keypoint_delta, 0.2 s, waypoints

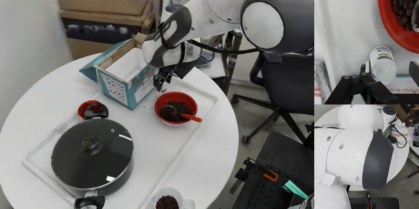R 27 682 719, -9 99 5, -59 -1 -81, 63. Camera 749, 0 74 67, 100 0 0

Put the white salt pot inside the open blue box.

R494511512495499500500500507
